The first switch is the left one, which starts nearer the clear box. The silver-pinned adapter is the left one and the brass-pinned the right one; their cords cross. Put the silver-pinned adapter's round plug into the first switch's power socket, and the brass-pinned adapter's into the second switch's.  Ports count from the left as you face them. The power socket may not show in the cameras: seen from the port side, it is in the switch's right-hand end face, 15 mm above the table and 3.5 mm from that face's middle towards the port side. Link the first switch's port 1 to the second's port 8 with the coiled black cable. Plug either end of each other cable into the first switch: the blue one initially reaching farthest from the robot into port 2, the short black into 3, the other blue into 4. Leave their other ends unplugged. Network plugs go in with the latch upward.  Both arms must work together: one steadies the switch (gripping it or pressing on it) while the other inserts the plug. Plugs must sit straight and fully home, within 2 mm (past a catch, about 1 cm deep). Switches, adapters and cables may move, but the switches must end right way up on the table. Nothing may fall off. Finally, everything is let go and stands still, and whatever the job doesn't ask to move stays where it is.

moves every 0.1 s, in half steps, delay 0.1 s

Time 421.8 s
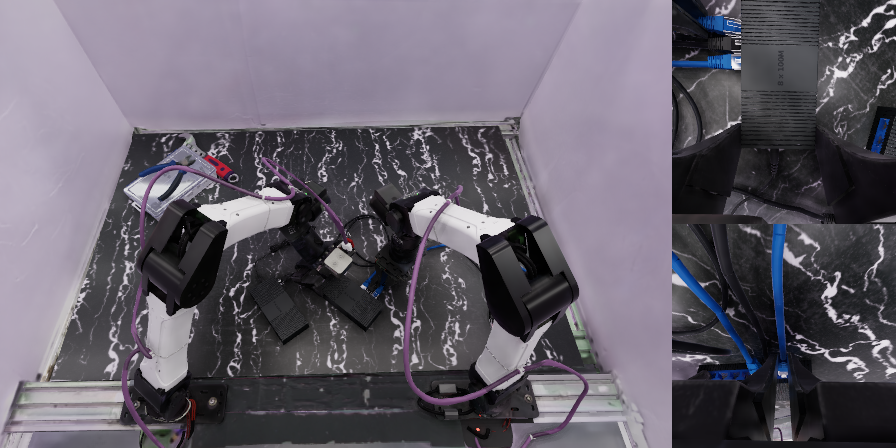C557 R529706342499600496572498431010 L499704340558567454438499421065

R482508497491498513491 L466560510504498526490
R483508499491498513491 L466560510504498526490
R483508499491500513491 L466560510504498526490
R485508498493500511491 L466562510504498526490
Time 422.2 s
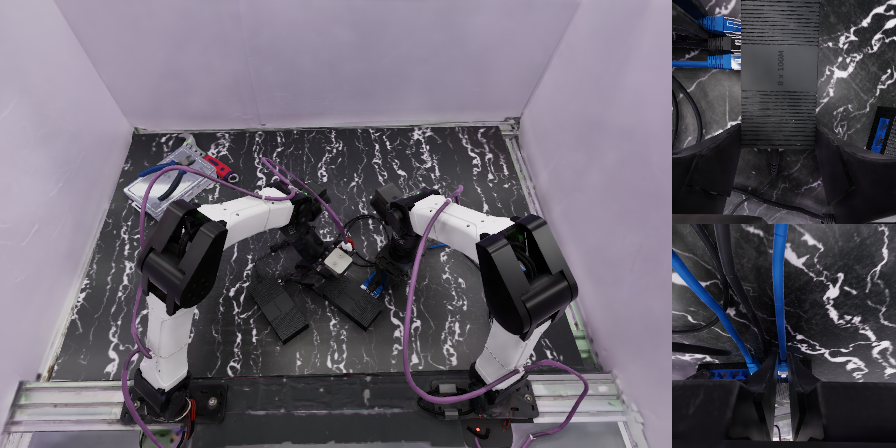C557 R529706342498600495573498432009 L499704340558567454438499421065

R485506498495502508491 L466560510504498526490
R487504501499502506491 L466560510504498526490
R488504500 L466560510504498526490
R488504500 L466560510504498526490
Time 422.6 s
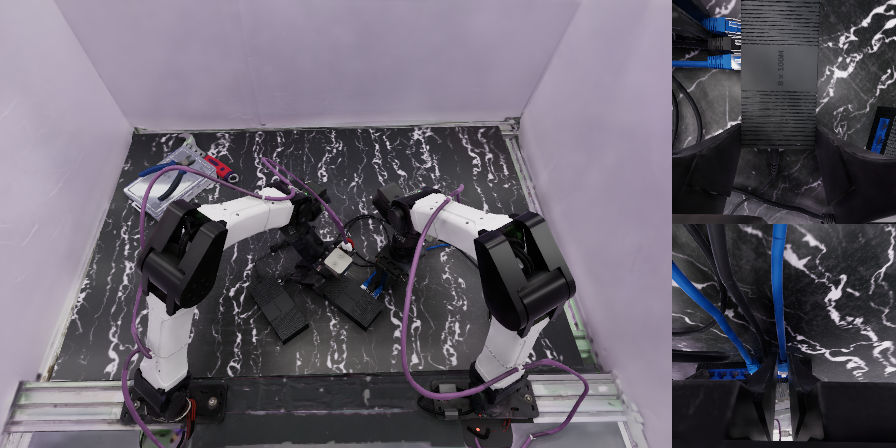C557 R529706341495600493573498432009 L499704340558567454438499421065

R488502500 L466560510504498526490
R489502502 L466560510504498526490
R489502502 L466562510504498526490
R489502502 L466560510504498526490
R489502502 L466560510504498526490
R489502502 L466562510504498526490
R489500502 L466560510504498526490
R485498479492500505491 L467560511504498526490
R481494458484498508491 L467560511504496526490
R476490442476496510491 L469558519506496525490
R470486426471496514491 L473558524508494524490
R467484417466496517491 L483554541513492518490
